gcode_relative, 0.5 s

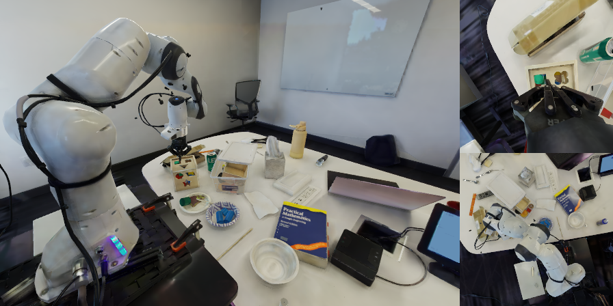R 430 372 157, 4 25 -97, 83 -54 -11, 0. Camera 0 -485 631, 62 65 -44, 72 -70 -2

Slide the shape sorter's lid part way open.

G91 G1 X0.5 Y-0.2 Z-0.1 A0.2 B0.0 C0.4 S0.0
